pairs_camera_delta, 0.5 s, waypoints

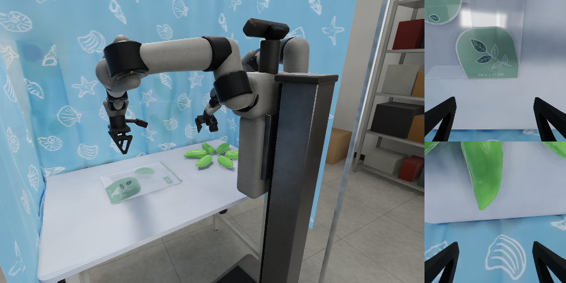R -47 -69 1328, -20 72 66, -89 15 -44, 74. L -361 27 886, 1 94 34, 55 28 -79, 79. Camera 530, 0 -94 -34

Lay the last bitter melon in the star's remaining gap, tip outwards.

R: position x=+6 y=+2 z=+2 rotation rx=-0.3 ry=+0.4 rz=-1.2 grip=+1 | L: position x=+1 y=+0 z=+0 rotation rx=-0.2 ry=-0.1 rz=-0.1 grip=+1
